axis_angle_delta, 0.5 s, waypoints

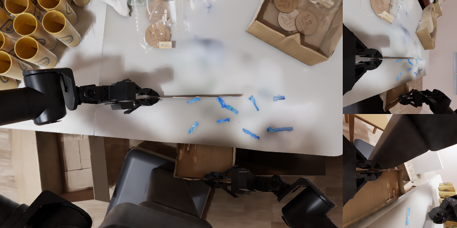R 132 -95 -35, -33 73 -60, 94 22 -25, 3. L 333 170 28, 28 -72 -63, -94 -35 -1, 3. Camera 265 124 851, 5 -3 -100, 33 -94 4

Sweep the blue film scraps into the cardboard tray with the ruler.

right position: 0.0 0.0 0.0; rotation: 0.71 -0.68 -0.18 0.1; gripper: 0.0
left position: -3.7 -1.1 0.1; rotation: -0.02 0.11 -0.99 4.8; gripper: 0.0
